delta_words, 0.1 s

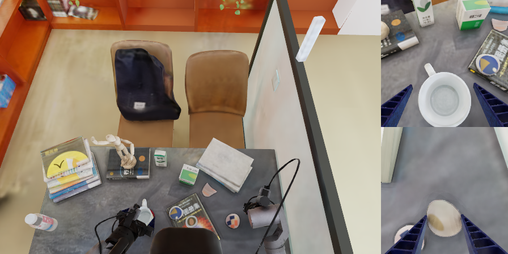R 318 1220 215, 12 95 29, 93 0 -37, 56. L -191 1180 200, 33 64 69, 90 0 -43, 103. Camera 1278, 1 88 47, 100 -1 0

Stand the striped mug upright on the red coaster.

R right 0 close 12 L right 1 up 16 tipaway 0 open 1
